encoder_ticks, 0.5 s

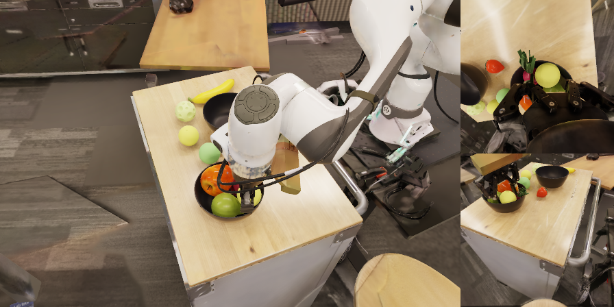R joints 26 30 -11 -91 -4 114 44, 636 160 65, -7 -18 -98, 43 88 -20, 65. Camera 843 557 728, -25 -60 -76, -92 38 0
2349,2386,1918,1016,2007,3341,2543,65

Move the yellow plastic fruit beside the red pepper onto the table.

2349,2384,1920,1014,2007,3341,2543,25
